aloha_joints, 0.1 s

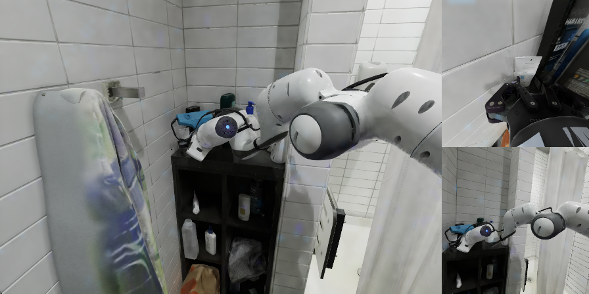R joints 32 68 -3 -48 -99 185 -80, 746 564 307, 73 51 -46, 57 -82 -1, 46. Camera -140 386 663, 92 3 -38, 4 -100 0
[0.565, 1.184, -0.058, -0.836, -1.721, 3.226, -1.396, 0.52]

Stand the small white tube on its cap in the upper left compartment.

[0.562, 1.200, -0.051, -0.815, -1.705, 3.229, -1.420, 0.53]
